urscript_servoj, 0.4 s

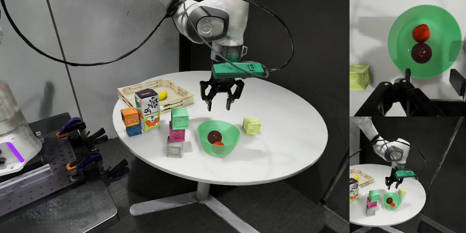R joints -23 31 0 -103 0 134 -83, 602 -254 164, 0 0 -100, -87 49 0, 62. Camera 119 -682 521, 49 69 -53, 82 -57 0
servoj([-0.4009, 0.5494, 0.0004, -1.7978, -0.0064, 2.3302, -1.4411])
rq_move(75)

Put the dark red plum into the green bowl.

halt
